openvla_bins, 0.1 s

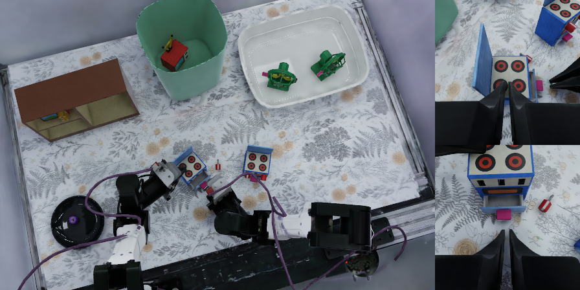R -16 134 1362, -56 -57 60, 78 -61 15, 6. L -97 69 1313, 73 -55 42, 65 74 -17, 4. Camera 1387, 0 -23 -97

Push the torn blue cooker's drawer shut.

124 125 129 127 128 127 16 128 128 129 128 128 128 9
